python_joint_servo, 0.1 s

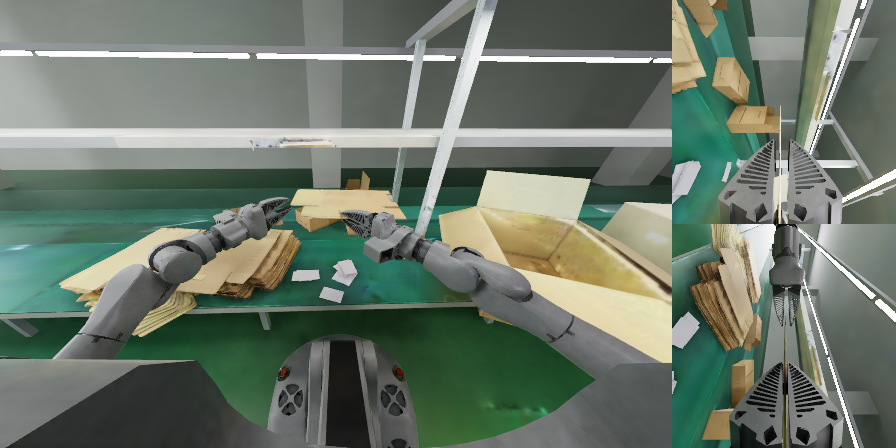R joints -88 -52 -18 -129 -41 5 8, 300 -1 324, 71 71 0, 0 0 100, 6. L joints 95 35 -13 -115 -137 25 18, 363 194 332, 85 -53 1, 0 1 100, 23. Base. Head 0 30. Camera -236 26 609, 86 0 -51, 0 -100 0
right.servo_j([-1.527, -0.911, -0.314, -2.244, -0.720, 0.081, 0.148])
right.gripper.move(0.006)
left.servo_j([1.664, 0.618, -0.221, -2.014, -2.388, 0.444, 0.317])
left.gripper.move(0.023)
base.move(0.000, 0.000, 0.000)
head.move(0.000, 0.528)

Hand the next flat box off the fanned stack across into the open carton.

right.servo_j([-1.578, -0.925, -0.274, -2.277, -0.723, 0.048, 0.140])
right.gripper.move(0.000)
left.servo_j([1.754, 0.618, -0.299, -2.052, -2.399, 0.466, 0.300])
left.gripper.move(0.025)
head.move(0.000, 0.527)
